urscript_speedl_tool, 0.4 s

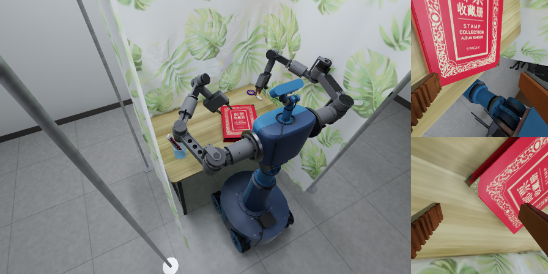R 392 1001 1238, -25 94 -24, -58 -35 -74, 68. L 135 944 987, 66 75 2, 75 -66 0, 68. Camera 1166, 0 78 63, 100 0 0

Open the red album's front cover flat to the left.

speedl(in_tool([-0.005, 0.008, 0.032, -0.06, 0.00, 0.16]), a=5) # right
rq_move(0) # right
speedl(in_tool([-0.025, 0.032, -0.040, -0.02, 0.00, 0.00]), a=5) # left
rq_move(0) # left
